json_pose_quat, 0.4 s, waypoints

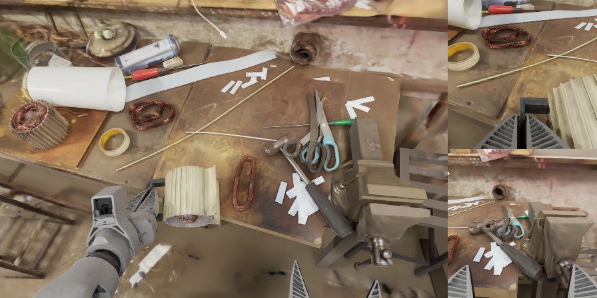R 396 -305 145, 89 -16 -42, -17 -99 3, 115. L 554 84 78, 72 11 -68, 14 -99 -1, 7. Base. Camera 341 -202 687, 48 17 -86, 9 -99 -14
{"right": {"position": [0.396, -0.305, 0.145], "rotation": [0.058, 0.840, -0.063, 0.536], "gripper": 0.115}, "left": {"position": [0.554, 0.084, 0.078], "rotation": [0.031, -0.915, -0.064, -0.397], "gripper": 0.007}, "base": [0.000, 0.000, 0.000]}

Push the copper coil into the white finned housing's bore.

{"right": {"position": [0.438, -0.252, 0.124], "rotation": [0.044, 0.853, -0.052, 0.518], "gripper": 0.076}, "left": {"position": [0.565, 0.094, 0.076], "rotation": [0.029, -0.916, -0.062, -0.396], "gripper": 0.000}}
